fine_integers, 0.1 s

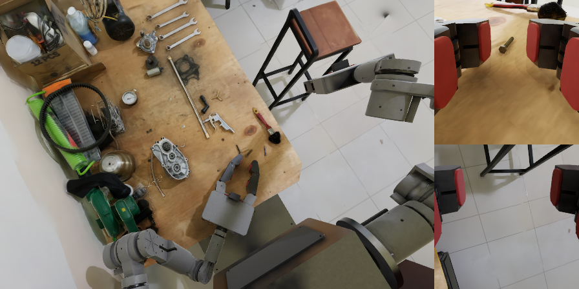R 439 -497 227, 26 -30 -92, -23 -94 24, 106. L 330 -130 34, 60 -76 -26, -79 -61 -5, 50. Camera 292 40 1056, 15 -9 -98, -49 -87 1
43856,-49702,22664,28153,-2824,4259,10582,32998,-13010,3369,19164,-9908,15079,5039

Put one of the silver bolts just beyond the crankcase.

43854,-49703,22664,28153,-2824,4258,10600,32931,-12973,3101,19201,-9923,15026,4622
